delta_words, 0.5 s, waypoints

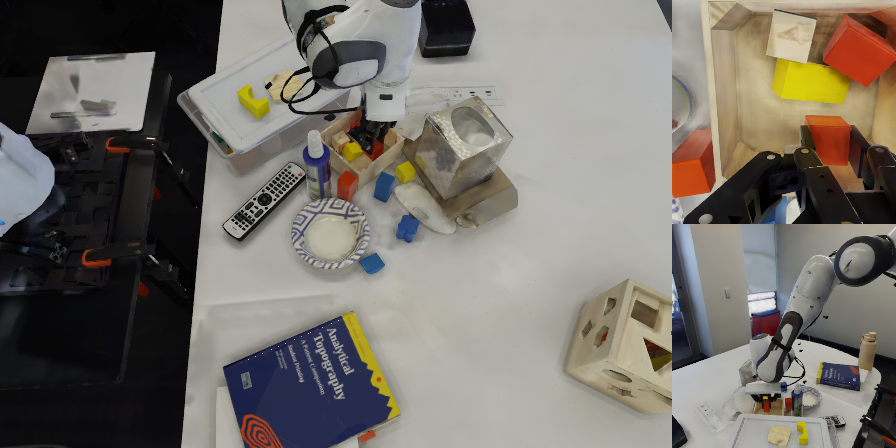R 72 730 546, -3 100 -1, 73 2 68, 29. Camera 783, -1 90 44, 100 1 0

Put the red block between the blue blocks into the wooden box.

R right 6 down 18 away 3 tipright 2 open 15
